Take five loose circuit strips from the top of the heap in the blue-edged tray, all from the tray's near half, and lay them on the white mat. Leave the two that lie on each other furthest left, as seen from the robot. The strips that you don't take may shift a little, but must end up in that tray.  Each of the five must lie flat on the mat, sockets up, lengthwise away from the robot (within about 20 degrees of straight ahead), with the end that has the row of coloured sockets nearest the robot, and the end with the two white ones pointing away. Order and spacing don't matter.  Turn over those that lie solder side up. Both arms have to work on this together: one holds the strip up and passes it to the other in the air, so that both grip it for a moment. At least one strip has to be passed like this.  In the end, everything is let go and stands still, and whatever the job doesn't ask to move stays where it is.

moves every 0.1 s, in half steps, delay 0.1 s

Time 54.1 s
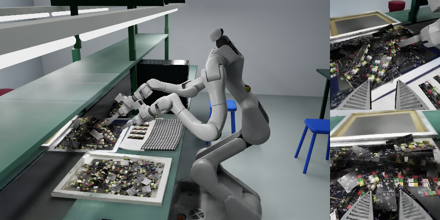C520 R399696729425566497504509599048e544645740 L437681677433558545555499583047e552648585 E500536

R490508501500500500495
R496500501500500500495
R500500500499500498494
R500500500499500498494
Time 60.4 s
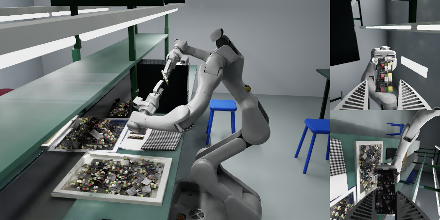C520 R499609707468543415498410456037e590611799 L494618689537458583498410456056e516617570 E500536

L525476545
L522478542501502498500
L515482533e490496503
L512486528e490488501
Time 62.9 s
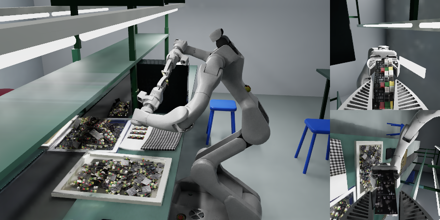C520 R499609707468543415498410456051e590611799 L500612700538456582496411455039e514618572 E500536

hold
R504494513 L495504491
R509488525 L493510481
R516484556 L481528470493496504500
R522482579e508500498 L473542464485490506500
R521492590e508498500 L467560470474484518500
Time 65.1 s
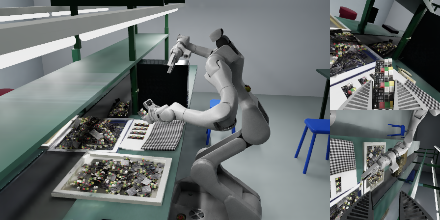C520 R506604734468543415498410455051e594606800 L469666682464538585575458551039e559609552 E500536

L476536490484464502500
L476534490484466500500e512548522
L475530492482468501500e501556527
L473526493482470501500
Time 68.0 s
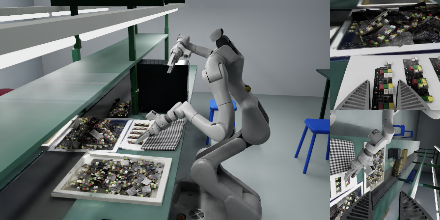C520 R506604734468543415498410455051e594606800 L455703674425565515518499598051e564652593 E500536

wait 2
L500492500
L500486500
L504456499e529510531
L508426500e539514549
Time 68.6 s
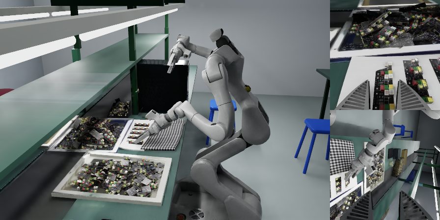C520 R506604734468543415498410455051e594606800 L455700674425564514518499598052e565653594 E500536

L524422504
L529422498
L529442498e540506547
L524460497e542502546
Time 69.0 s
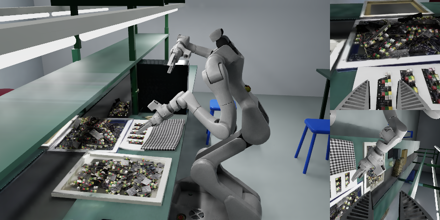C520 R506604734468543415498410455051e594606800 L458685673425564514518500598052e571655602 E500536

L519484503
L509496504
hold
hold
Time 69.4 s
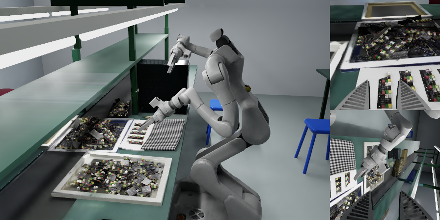C520 R506604734468543415498410455051e594606800 L461682673425565514518499598052e576655607 E500536

hold
hold
hold
hold
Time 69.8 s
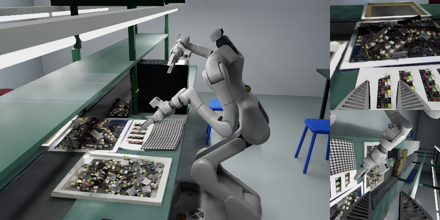C520 R506604734468543415498410455051e594606800 L461682673425565514518499598052e576655607 E500536

hold
hold
hold
hold
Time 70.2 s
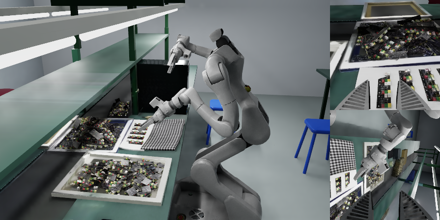C520 R506604734468543415498410455051e594606800 L461682673425565515518499598052e576655607 E500536

hold
hold
hold
hold
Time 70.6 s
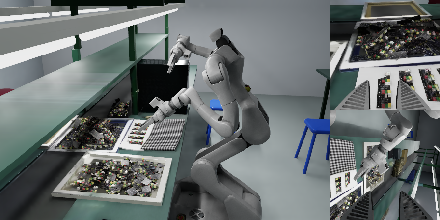C520 R506604734468543415498410455051e594606800 L461682673425565515518499598052e576655607 E500536

done
